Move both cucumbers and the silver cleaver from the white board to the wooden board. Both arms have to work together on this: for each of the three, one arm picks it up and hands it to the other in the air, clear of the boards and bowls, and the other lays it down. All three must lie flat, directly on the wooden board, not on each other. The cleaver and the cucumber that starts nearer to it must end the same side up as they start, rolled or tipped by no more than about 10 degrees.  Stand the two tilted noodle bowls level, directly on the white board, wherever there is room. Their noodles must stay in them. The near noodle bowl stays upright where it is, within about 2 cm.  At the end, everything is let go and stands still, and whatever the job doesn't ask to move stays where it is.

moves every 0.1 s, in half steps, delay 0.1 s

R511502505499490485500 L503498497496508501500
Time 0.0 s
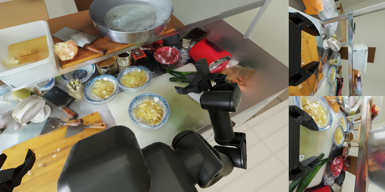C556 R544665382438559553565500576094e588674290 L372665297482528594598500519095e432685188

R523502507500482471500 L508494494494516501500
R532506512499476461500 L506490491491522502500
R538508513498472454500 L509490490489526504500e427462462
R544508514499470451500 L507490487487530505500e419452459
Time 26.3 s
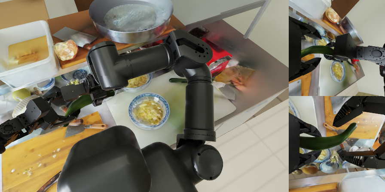C556 R440653351460588525460458582054e537592346 L430637335545550574561544434073e363605214

R500496502
hold
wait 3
L500520510493500494500
L499540522488500489500
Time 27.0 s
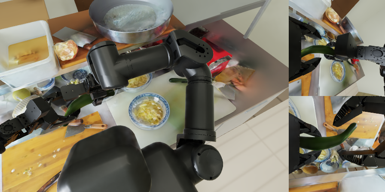C556 R440652351459588526461458582054e537591346 L430637335545550574561543434073e363605215

Re507474489 L498554526484498488500
Re508466485 L496556526482498488500
R503500505 L498554528484498488500
L496554528485498486500
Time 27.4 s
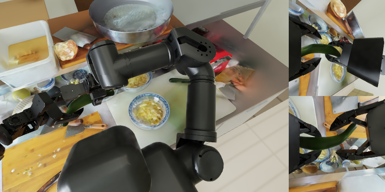C556 R440652351459588526461457581054e538588344 L430647340549554569564531430073e363604222

L498534516490500491460
Re506468485 L499514506497500497460
Re506468485 L502502500500500500460
L498500501500498500460
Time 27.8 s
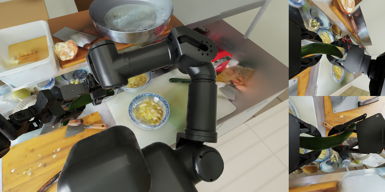C556 R440652352459587526461457582054e538586344 L430652343552555565566524428047e363604226

R501502496 L495500503500498500460
L495500503501498502460
R499500498500498500526 L495500503501498502460
R499500498500498500526 L495500503
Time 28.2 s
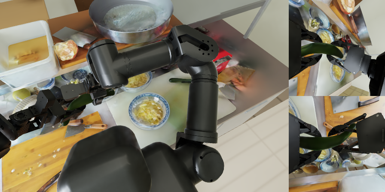C556 R440652352459587526461457582054e538585343 L430652343551556565566524428045e363604226

R500500498500500500523
R503504503500500498511 L504496499
R501502502 L504496499
L504496499
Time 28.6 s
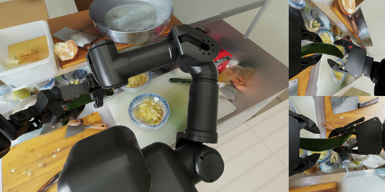C556 R440652351459588525460458581078e539584343 L429653343550556566566524429045e363604226

L504498499
hold
R525474498
R550448497
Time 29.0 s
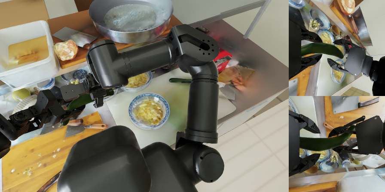C556 R441652351460588525460458581079e541584342 L430652343550556566566524429045e363604226

R581446513493504504500 L473502485503502495490
R600460521485504505500 L447506471507502489490
R618492533474506506500e644530474 L409516458508500483490
R621514538467508509500e643552467 L395520447511502480490
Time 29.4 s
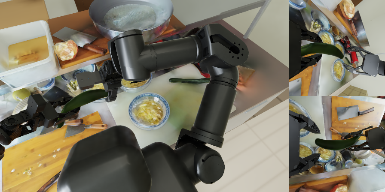C556 R458643353458589518462465585079e559584339 L423652339555550567565524428045e362610218

R629528544464510506500 L381522446511500480490
R625526543464508506500 L384524444511500480490
R624526543466508506500 L384528444510500482490
R625526547466510506500 L384536440506500485490
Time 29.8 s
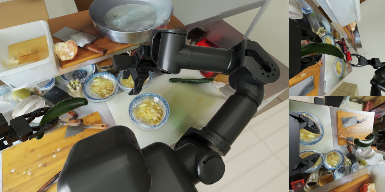C556 R483648361454589497467486593079e584597331 L402654328563536569566522428045e365621201

R624528549470512505500 L389546439502502492490
R623532553475512502500 L393552440
R622536551478512497500 L401568438493502504490
R621538553482512496500 L411580434489504512490
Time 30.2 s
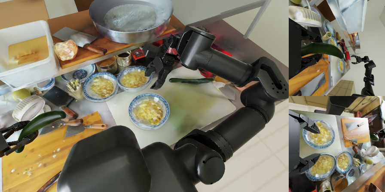C556 R508653370452586483472504596079e597609323 L381662315567531568565521427045e367625197

R621538555487512493500 L422588437485506521490
R622542557492512490500 L428594438480506526490
R618542556497512487493 L449586453483504521490
R620546557499512485493 L464578467489502514490
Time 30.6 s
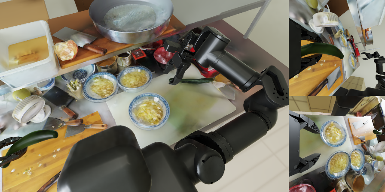C556 R532660381456587480479512597078e600614319 L366679303564547561558523422045e366625198

R618546558504512482492 L484568482495500505490
R620548559509512479495 L494562492
R618548556509510478494 L499550496
R618550556509512478500 L499542494
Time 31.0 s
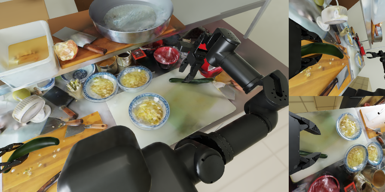C556 R555669393467593487487509599070e601616318 L362690300562551559556523421045e364624203

R616550558511512478494 L499524496
R615548555512510476500 L500512498
R596540545509510479495
R576532534506508485500
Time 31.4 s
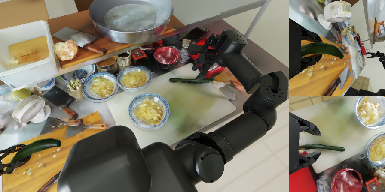C556 R577678405481598498494501600064e600616320 L363694300562552559556523421045e364625206

R542518516502504492500 L498504500
R518508502 L498504500
R504504499
R504504499
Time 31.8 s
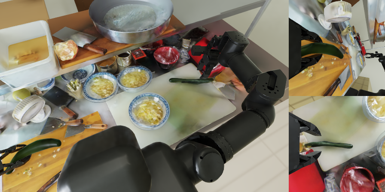C556 R584680408486599500497499600062e599615321 L362694300562552559557522421045e364625206

R504502499
R504502499
R504502499
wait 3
R498530500500498500493 L500500500500500500523
R496560499500496500493 L500500500500500500523
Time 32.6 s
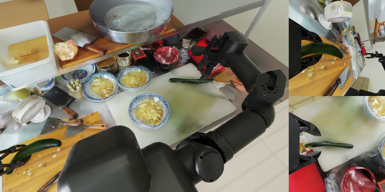C556 R585681408486599500497499600061e599615322 L362695300562552559557522421045e364625206

R499568496498498500493 L500500500500500500521
R501558496 L500500498500500502510
R500552498 L497478495
R500550498 L494454492
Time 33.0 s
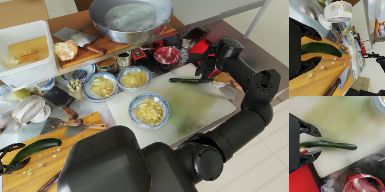C556 R584693408486599500495499600054e598617323 L362694300562552559557522421067e364625205

R500530498500500500460 L491432494
R500512498500500500460 L491424496
R498500500500500500460 L501418506
R498500500500498500469 L511416515
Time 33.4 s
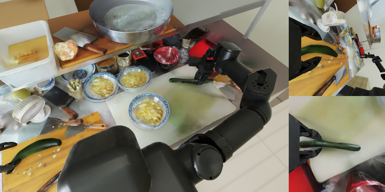C556 R584698408486599500495499600032e597617324 L361682298562552559557521421067e367625197

R498500500500498500469 L520426519
R498500500500500500469 L520440521
R497468495 L527462517503502505500
R496434491 L531474515504502507500
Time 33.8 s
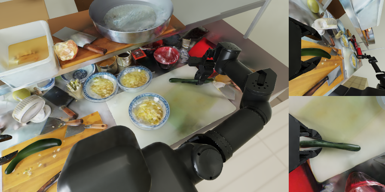C556 R585698407487599499495500600032e597617323 L364669302561552559557523421067e368626193

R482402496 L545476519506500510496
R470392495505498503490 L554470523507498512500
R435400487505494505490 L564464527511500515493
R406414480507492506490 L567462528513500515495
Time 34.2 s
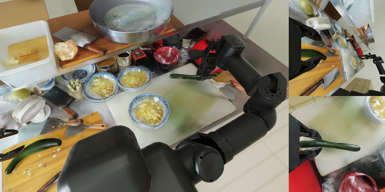C556 R581681404487599498495501600030e600617319 L373664306557554562556530423064e370628190

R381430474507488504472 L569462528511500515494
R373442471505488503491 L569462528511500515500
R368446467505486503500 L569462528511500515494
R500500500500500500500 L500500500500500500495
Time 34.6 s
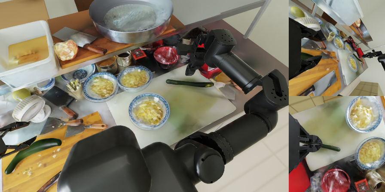C556 R559669398484599500489498599000e601616318 L386656313551554567553542426058e372629187

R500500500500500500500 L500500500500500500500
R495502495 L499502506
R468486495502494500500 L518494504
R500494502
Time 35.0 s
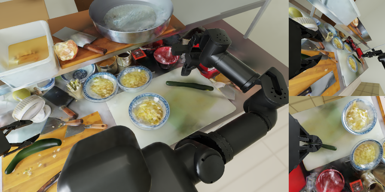C556 R556668397484599500488498599000e600615319 L388655313551553568553543427054e372629187

R500496502
R500496502
R514502503500502500514
R528508504500504500510
R548518507500508500524
R556524507500510500518
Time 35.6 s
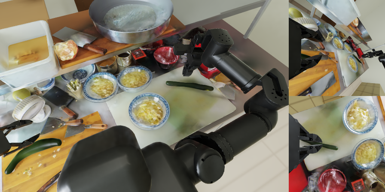C556 R559668398484599501490498599010e601616318 L388655314550554568553543427054e372629187

R564532507499512498531
R567532505499512498523
R565530505499512498531
R560528506498512500521
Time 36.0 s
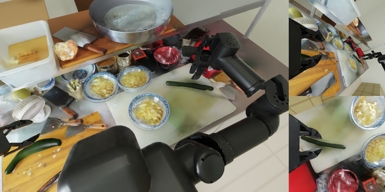C556 R571674399485599501498498600041e603618315 L388655314550554568553543427054e372629187

R548524505498508500522
R540520503498508500514
R520512501498504500509
R508506500
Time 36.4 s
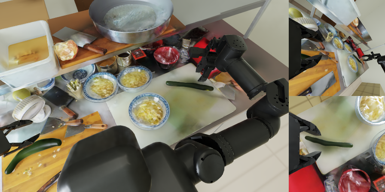C556 R580677400485599502503499600065e604619314 L388655314550554568553543427054e372629187

R502504499
hold
hold
hold
hold
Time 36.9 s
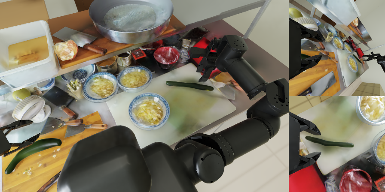C556 R580678400485599501503499600067e604619314 L388655314550554568553543427054e372629187

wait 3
R494528501499514494492
R488558499499526487492
R481566494497522487488
R485560492496518489491
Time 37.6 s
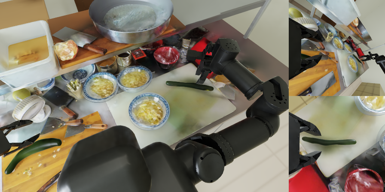C556 R579685400491600503516499599061e603619315 L388655314550554568553543427054e372629187

R493550496497510493494
R495542497
R500538498
R500538498
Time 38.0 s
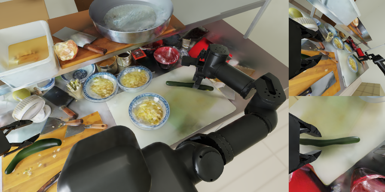C556 R578695400494600502522499598054e601618318 L388655314550554568553543427054e372629187

R500524498500502500460 L506494499501502496500
R500508500500500500460 L514490501504504493500
R500500502500500500460 L522486503505506489500
R500500500500500500469 L523486505505506489500
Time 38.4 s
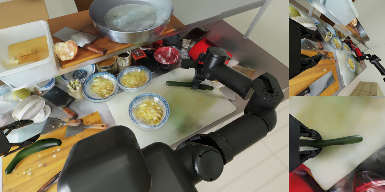C556 R578699400494600502522500598032e601619318 L390654314553551568553542426054e371629188

R500500500500500500469 L527482506507506487500
R500500500500500500469 L530480505508508485500
L532480505506508483500
L531478507506508483500
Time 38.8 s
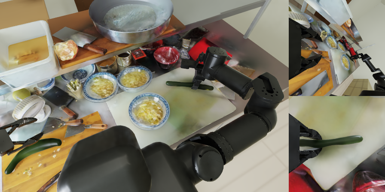C556 R578699400494600502522500598032e601619318 L396650315561542567553540426054e371628189

R500486500 L532480505506508483500
R500472500 L532480505508508483500
R496450501 L534480506508508483500
R491436502 L536482506506508483500
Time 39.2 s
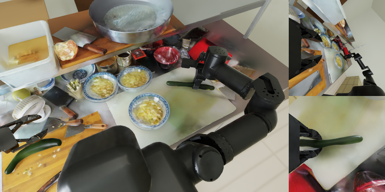C556 R579696399495600500522501597032e601619318 L403646316569531565554538425054e369627191

R488422499 L537482509506510485500
R484414496 L539482511506510485500
R469414493502492509490 L539482511506508485500
R454418487501486515490 L539484511506506485500
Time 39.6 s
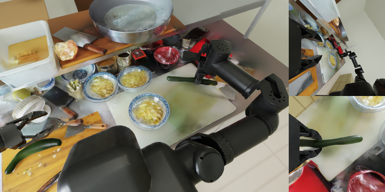C556 R576682397494600500521502598032e603618316 L410641318576520562553536423054e367625196

R431426478498478524490 L540484513505506487500
R408432473497472532490 L544484512505508489500
R400436469494468536490 L544484512505508489500
R399438468494468536490 L542486514503506488500
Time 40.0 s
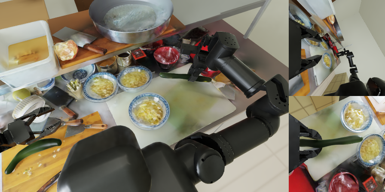C556 R561669391476597493504508600031e603618315 L418637321580510559553535423054e365622201

R399440468493468537490 L542488516502506490500
R401442467493468537490 L543486516504506491500
R401444467493470537490 L543486516504506493500
R397444466495470538490 L542490516502504492500
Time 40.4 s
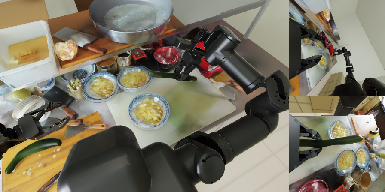C556 R540658383454586479478512597031e602615317 L427634324582503557552534422054e363618209

R396450462495474540490 L541488518502504492500
R397456458493476539490 L541488518502506492500
R398462454493478539490 L541488518503504495500
R396466453493480539490 L541488520503502495500
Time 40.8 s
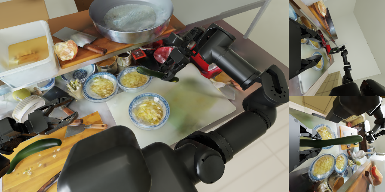C556 R518648375436568465458507591031e599613321 L435631328584498554552533421054e362615218

R399472450491484541490 L543488518503504495500
R400476446491486541490 L543488518503506495500
R400482444491490541490 L539488519503504495500
R397484441491492541490 L538488521503504495500
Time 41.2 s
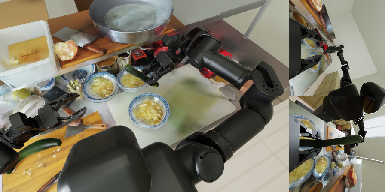C556 R496641365422544455449497586031e596613324 L443629332585493552551533421054e361613226

R397488439490496543490 L537488519501504494500
R399490438490496543490 L533490518
R404492437489496540490 L527490515503502497500
R405490439489496540490 L526490512
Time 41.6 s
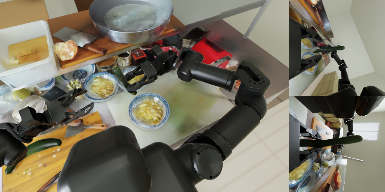C556 R475638354414516452450486585031e592615329 L450627335586490551551533420054e362612234

R421492449490496535490 L520494511501502496500
R438496459492498527490e447508541 L519494508
R468496480497500514490e468500523 L509498506
R491500494 L503498503
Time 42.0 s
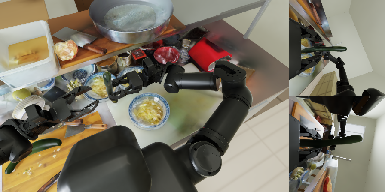C556 R460637345413494450452480586031e583617337 L454626337586488550551532420054e363611239

R500492502
R500494502
R500494502
R500494502
R500494502
hold
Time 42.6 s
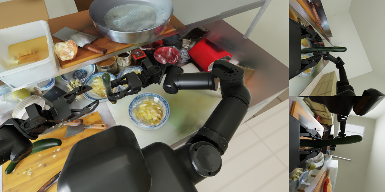C556 R460637345413494450452480586031e582617337 L454626337586488550551532420054e363611239

hold
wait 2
L511498505505486497500
L525496508508474494500
L541498501508468492500
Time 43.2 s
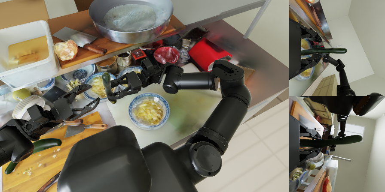C556 R460636345413494450452480586031e582617337 L455625339581485556558533425054e363612240

L544498504508464492500
L546496506505476495500
L542494512503488497500
L536492523502494499500
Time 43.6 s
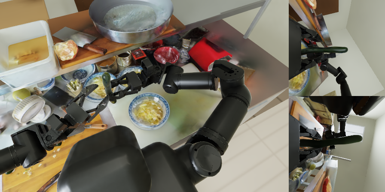C556 R460636345413493450453480586031e582617337 L462624342566479572574533441054e364613244

L533492524
L517494516500500500460
L505498505502500500460
L500502502500500500460
